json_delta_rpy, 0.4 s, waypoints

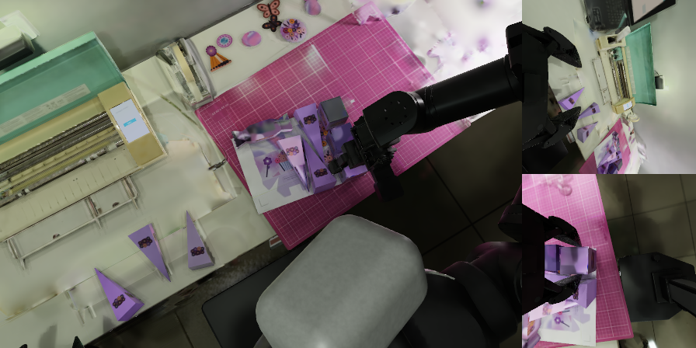R 282 -277 42, 0 0 -100, 16 99 0, 68. L 259 458 240, 74 -29 -61, -37 -93 -1, 92. Camera 170 49 1140, 18 -10 -98, -50 -87 0

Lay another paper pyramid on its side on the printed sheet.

{"right": {"position": {"x": 0.1, "y": 0.1, "z": 19.5}, "rotation": {"roll": 0.1, "pitch": -0.1, "yaw": 0.3}, "grip": 0.75}}
